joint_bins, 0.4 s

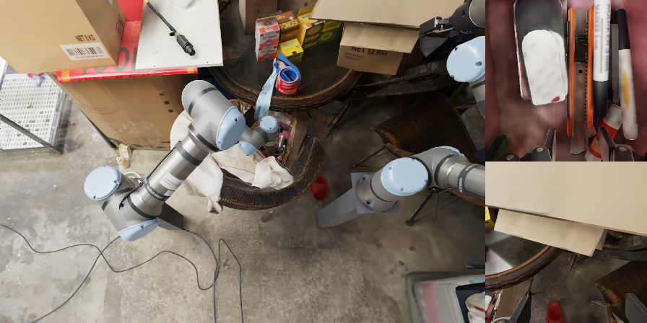R joints -72 -53 -112 -78 81 16, 371 -544 755, 46 -1 -89, -1 -100 1, 87. L joints -140 -156 -93 -18 85 -30, 291 -112 52, -4 -10 -99, -35 -93 11, 43. Camera -247 24 1377, 35 1 -94, -2 -100 -2

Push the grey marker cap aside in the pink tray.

128 128 128 128 128 128 253 128 123 132 127 127 128 126
